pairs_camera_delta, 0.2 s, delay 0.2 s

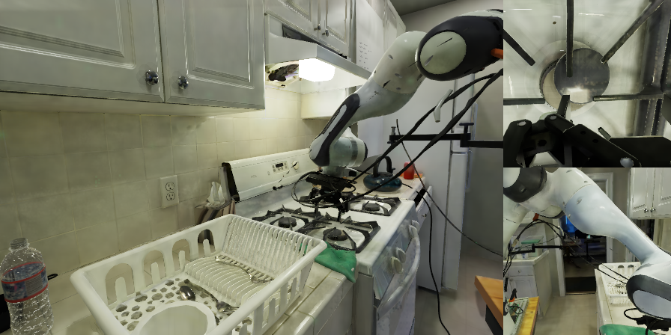R 291 193 941, -7 98 21, -76 -18 62, 89. Camera 385, -3 -99 -15

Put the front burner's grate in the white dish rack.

position x=-9 y=+1 z=+16 rotation rx=+1.7 ry=+0.7 rz=+0.4
